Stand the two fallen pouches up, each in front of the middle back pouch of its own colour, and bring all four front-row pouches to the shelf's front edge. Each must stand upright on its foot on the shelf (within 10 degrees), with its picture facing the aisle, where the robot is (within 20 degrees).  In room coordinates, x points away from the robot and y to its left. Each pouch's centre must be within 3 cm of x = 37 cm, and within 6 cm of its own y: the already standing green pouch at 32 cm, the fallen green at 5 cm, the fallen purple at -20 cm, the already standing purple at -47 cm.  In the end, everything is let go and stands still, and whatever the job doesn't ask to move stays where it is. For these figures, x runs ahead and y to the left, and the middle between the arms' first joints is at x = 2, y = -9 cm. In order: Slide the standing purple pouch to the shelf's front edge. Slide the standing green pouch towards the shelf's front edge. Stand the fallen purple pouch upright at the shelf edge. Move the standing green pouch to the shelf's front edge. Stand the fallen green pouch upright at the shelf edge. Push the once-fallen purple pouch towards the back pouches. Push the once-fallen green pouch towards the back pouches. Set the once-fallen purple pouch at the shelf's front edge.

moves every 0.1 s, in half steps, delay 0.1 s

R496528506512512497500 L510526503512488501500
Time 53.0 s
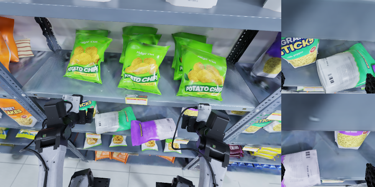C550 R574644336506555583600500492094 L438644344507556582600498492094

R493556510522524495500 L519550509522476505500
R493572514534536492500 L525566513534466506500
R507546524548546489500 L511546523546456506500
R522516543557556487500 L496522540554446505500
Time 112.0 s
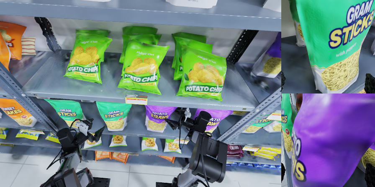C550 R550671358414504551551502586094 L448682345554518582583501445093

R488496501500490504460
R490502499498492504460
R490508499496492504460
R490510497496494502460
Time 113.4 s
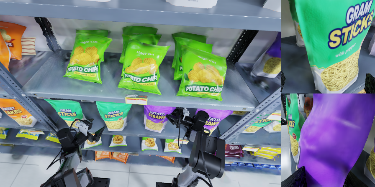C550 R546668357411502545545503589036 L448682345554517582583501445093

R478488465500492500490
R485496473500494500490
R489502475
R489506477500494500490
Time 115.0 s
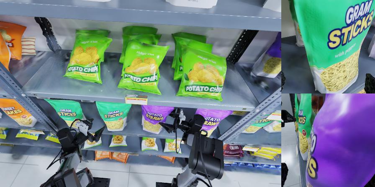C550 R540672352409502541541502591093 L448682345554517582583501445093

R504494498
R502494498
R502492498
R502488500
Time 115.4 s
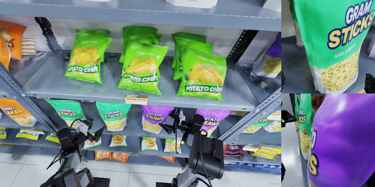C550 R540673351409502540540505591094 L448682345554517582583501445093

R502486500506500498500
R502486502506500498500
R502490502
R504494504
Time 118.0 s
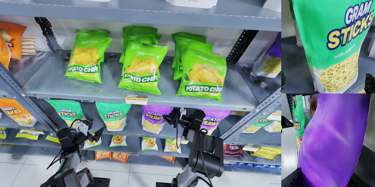C550 R541668357408502540540508591039 L448682345554517582583501445093

R496474496
R491472480
R488468469498498500490
R488472461
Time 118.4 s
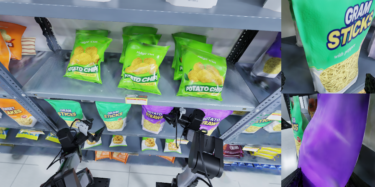C550 R541668358409502542542511590039 L448682345554517582583501445093

R487474453502494500490
R488476455506492500490
R488476457506492500490
R490476456508492500490
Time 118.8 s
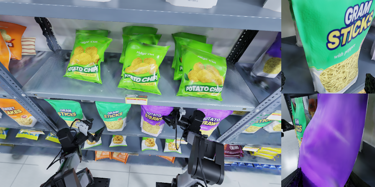C550 R540668355410503543542514589039 L448682345554517582583501445093

R488476457506492500490
R488476455506490500490
R490476458506490500490
R492476462506490498490
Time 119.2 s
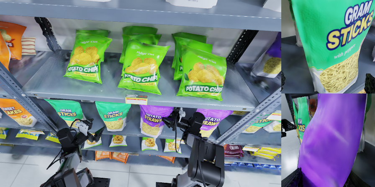C550 R539668352410502543542514589039 L448682345554517582583501445093

R492476466506490498490
R492476468506490498490
R492478470508490498490
R495478472508490498490
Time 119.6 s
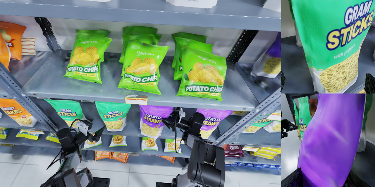C550 R538668351410503543542515589039 L448682345554517582583501445093

R495476472510490497490
R495478474510490497490
R495482482510492497490
R497488490508496498490
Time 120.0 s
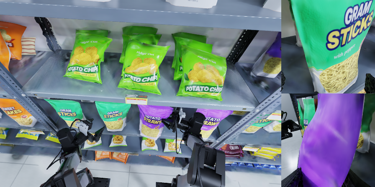C550 R537666348408502539539515591039 L448682345554517582583501445093

R500496496
hold
hold
hold
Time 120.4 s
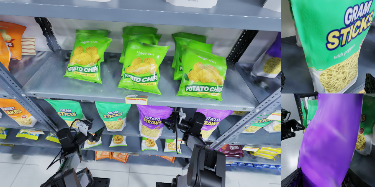C550 R537665347407502538538512592039 L448682345554517582583501445093

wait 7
R503502514506502498490
R503504522510504495490
R503504526512504495490
R505512524510504495490
R505518522508502498490
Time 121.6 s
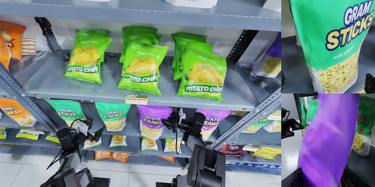C550 R537665348408502538538509592039 L448682345554517582583501445093

R505520518
R505518514
R507518510
R508522506
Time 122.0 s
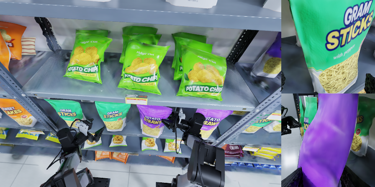C550 R537666349408502539539505592039 L448682345554517582583501445093

R510522505
R506520506
R504518506
R504518508494500500540
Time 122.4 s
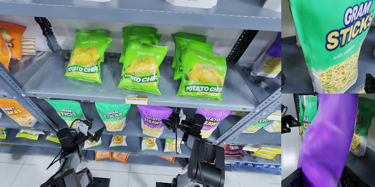C550 R538667349408501539539503592039 L448682345554517582583501445093

R504518508494500500540
R504518508492500502540
R502518508490500503519
R502516506490500503514
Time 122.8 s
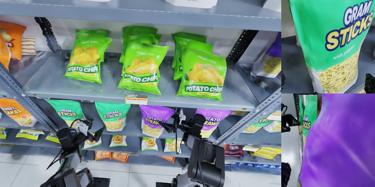C550 R538667349408502539539502592085 L448682345554517582583501445093

R502510506492500502506
R500504504
hold
hold
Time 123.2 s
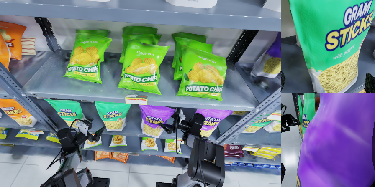C550 R539669350408502539539506592094 L448682345554517582583501445093

hold
hold
hold
hold
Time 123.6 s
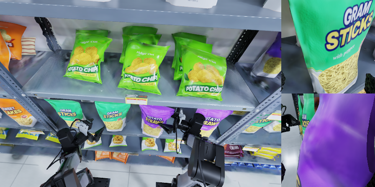C550 R539669350408502539539507592094 L448682345554517582583501445093

R512524491504512498500
R523550483506522496500
R527558479508526494500
R523572485506526492500
R516574493509522489500
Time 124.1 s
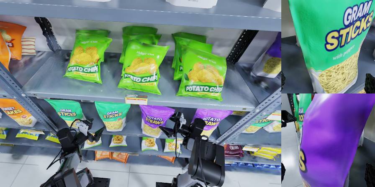C550 R541676347411503545545508589094 L448682345554517582583501445093

R512580495507520488500
R510588497505520488500
R508584498507520486500
R508586498505518486500
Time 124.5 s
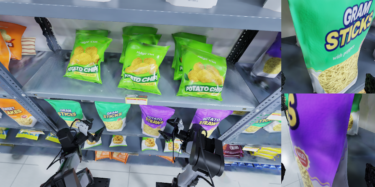C550 R543691346415507552553509585094 L448682345554517582583501445093

R508586498507518486500
R508582498509516483500
R506580496509516483500
R511546509511514485500
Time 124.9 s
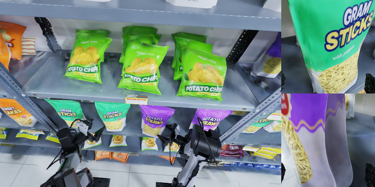C550 R543705346418512557558511581094 L448682345554517582583501445093

R517514523513514487500
R524492535515514489500
R528488541514516491500
R532492544510520493500
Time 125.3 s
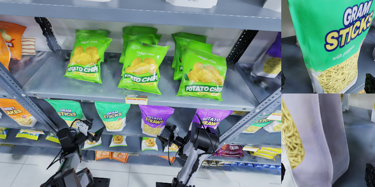C550 R545709349422514560562506579094 L448682345554517582583501445093

R534494544506522496500
R528494533504520498500
R521494523502516498500
R515494511502512498500
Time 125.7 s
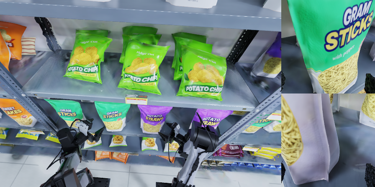C550 R548709354425514565566504575094 L448682345554517582583501445093

R513494509504510498500
R519474481502520498500
R526454453500530496500
R520414433500534494500
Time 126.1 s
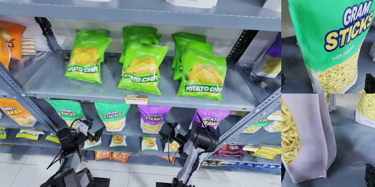C550 R550709353429515568570505572094 L448682345554517582583501445093

R513376435504530492500
R507364444500528494500
R503384436486528501500
R499462446470522510500
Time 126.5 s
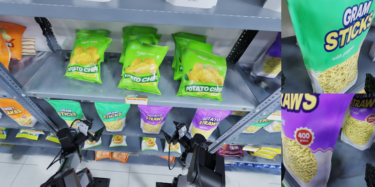C550 R552683344441510580579489560094 L448682345554517582583501445093

R500530464461514518500
R505564488459510518500
R506548494473508511500
R504520496488504505500
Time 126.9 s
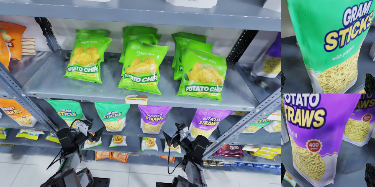C550 R551681339445517582583500556094 L448682345554517582583501445093

R502506496
hold
hold
hold
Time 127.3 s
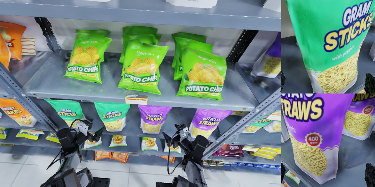C550 R552683339446519582584503555094 L448682345554517582583501445093

hold
hold
hold
hold
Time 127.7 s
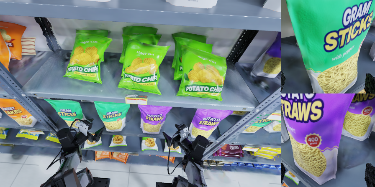C550 R552682339446519582584503555094 L448682345554517582583501445093

hold
hold
hold
hold
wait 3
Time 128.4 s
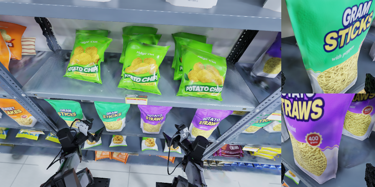C550 R552683338446519582584503555094 L448682345554517582583501445093

hold
hold
hold
hold
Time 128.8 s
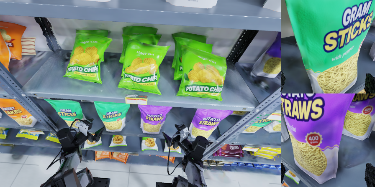C550 R552683338446519582584503555094 L448682345554517582583501445093

done
